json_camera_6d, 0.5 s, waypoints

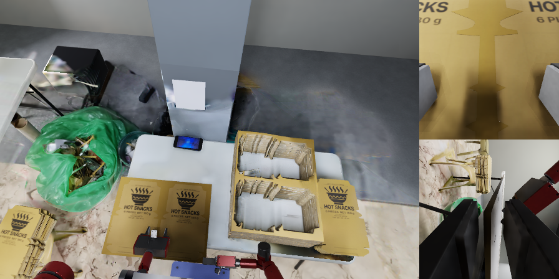R -18 588 1266, -99 1 14, -13 -49 -86, 18. L -261 459 1311, 5 -32 95, 100 9 -2, 77. Camera 1398, 2 -49 -87
{"right": {"position": [-0.018, 0.588, 1.266], "rotation": [-0.060, 0.870, -0.490, -0.133, -0.493, -0.860], "gripper": 0.018}, "left": {"position": [-0.261, 0.459, 1.311], "rotation": [0.076, -0.942, -0.326, 0.996, 0.088, -0.022], "gripper": 0.077}}

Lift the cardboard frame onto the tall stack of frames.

{"right": {"position": [-0.018, 0.582, 1.256], "rotation": [-0.062, 0.870, -0.490, -0.087, -0.493, -0.866], "gripper": 0.000}, "left": {"position": [-0.261, 0.457, 1.312], "rotation": [0.076, -0.941, -0.329, 0.996, 0.089, -0.024], "gripper": 0.077}}
